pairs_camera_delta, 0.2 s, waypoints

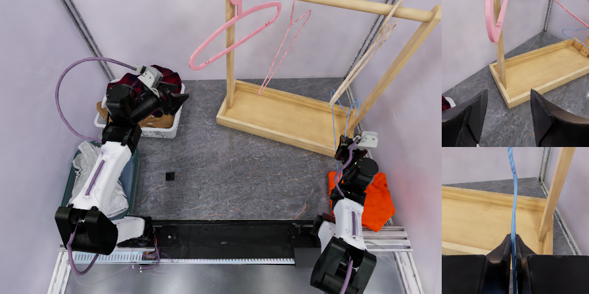R 426 -32 885, 14 -87 48, 99 11 -10, 4. L -130 -175 800, 72 -61 33, 70 62 -36, 50. Camera 967, -4 -49 -87

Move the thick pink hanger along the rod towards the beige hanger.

R: grip=-4 | L: position x=-4 y=-23 z=+4 rotation rx=+0.0 ry=+1.8 rz=+1.3 grip=+1
